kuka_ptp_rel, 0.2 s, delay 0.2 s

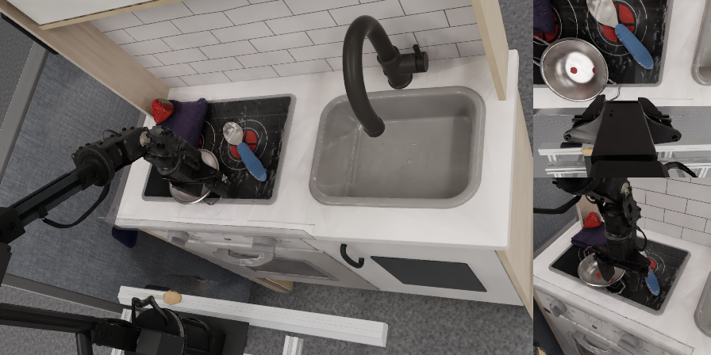R joints 0 -1 42 -3 49 -1, 234 2 138, -1 -4 -100, 3 -100 4, 47. Camera 11 -500 764, 31 52 -80, 21 -86 -47

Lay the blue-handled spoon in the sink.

PTP_REL {A1 -1.83, A2 2.54, A3 -1.67, A4 2.15, A5 -1.68, A6 -11.00}
GRIP(46.1)
